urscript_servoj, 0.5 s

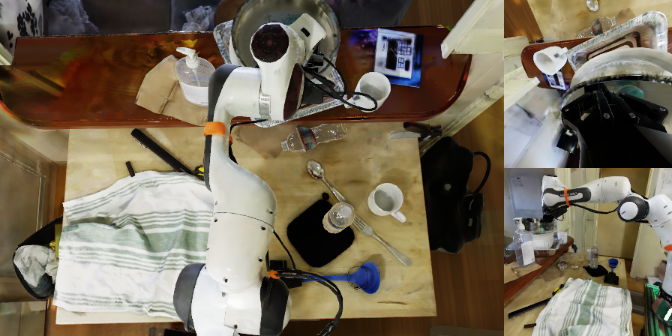R joints 4 39 -10 -56 -5 118 -6, 832 -68 327, 35 -20 -91, -3 97 -23, 10. Camera 283 -32 1445, 24 4 -97, 14 -99 0
servoj([0.0749, 0.6874, -0.1787, -0.9840, -0.0951, 2.0519, -0.0966])
rq_move(226)

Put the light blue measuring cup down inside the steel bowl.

servoj([0.0478, 0.7284, -0.1477, -0.9565, -0.0550, 2.0830, -0.1461])
rq_move(255)
